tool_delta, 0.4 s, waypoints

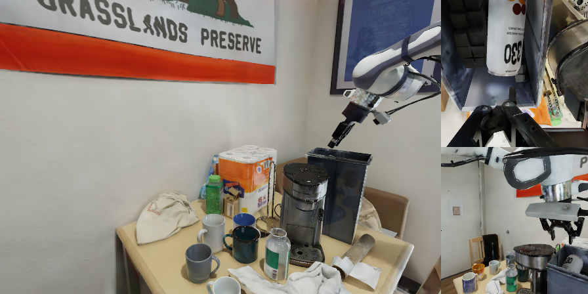R 443 169 823, -34 90 28, -67 -3 -74, 59. Camera 575, 0 21 98, 100 0 0

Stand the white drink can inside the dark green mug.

R497459517496504509501
